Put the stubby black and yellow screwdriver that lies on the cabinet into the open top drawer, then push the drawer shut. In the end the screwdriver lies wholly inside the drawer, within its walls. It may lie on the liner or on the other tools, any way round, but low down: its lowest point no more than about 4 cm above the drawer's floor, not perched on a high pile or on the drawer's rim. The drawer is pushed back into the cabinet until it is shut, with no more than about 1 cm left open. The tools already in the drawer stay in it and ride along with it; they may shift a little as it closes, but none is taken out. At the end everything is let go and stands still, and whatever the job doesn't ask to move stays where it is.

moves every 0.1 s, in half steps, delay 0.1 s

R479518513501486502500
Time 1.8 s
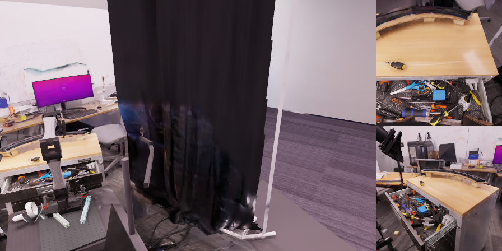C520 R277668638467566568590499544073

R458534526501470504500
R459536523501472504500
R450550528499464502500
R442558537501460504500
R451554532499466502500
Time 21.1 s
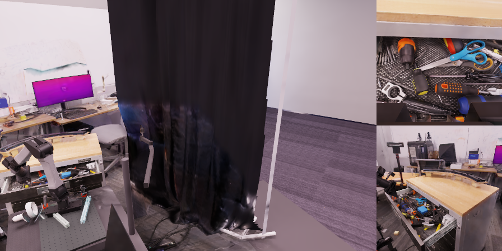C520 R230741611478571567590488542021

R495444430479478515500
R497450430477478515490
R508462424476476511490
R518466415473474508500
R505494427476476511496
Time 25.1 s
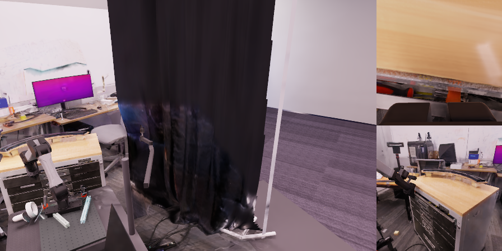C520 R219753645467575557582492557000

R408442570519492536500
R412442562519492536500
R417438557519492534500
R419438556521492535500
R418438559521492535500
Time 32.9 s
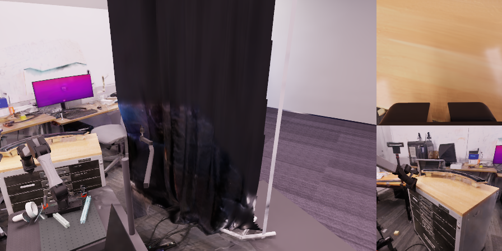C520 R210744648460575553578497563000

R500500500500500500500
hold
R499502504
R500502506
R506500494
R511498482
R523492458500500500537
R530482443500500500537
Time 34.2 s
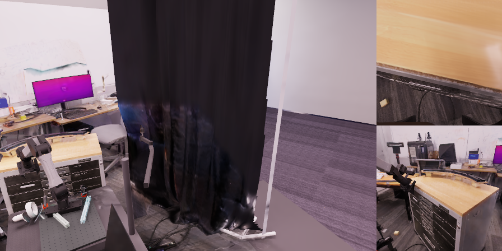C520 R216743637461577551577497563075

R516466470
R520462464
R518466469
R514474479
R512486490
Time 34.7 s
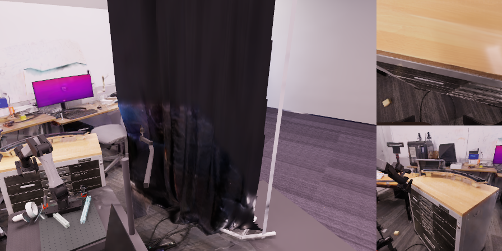C520 R217738633459575553577498563074

R514496491
R514496491
R512496492
R506492494
R501492498
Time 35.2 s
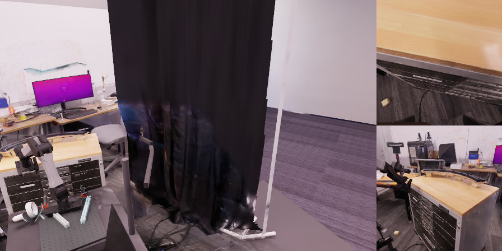C520 R219738632461575553578496562074

R500496500
hold
hold
hold
hold
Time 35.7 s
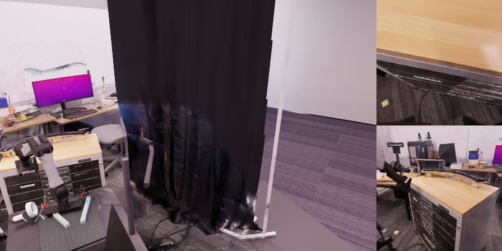C520 R218737632461575554578496562074

hold
hold
hold
hold
hold
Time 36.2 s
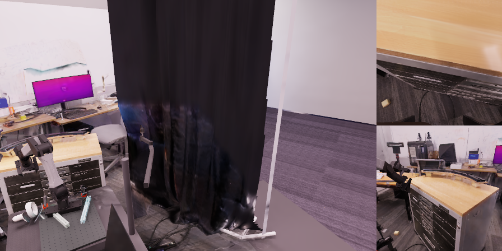C520 R218737632461575554578496562074

hold
hold
hold
hold
hold
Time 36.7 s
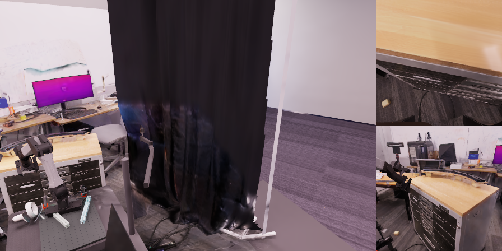C520 R218737632461575554578496562074

done
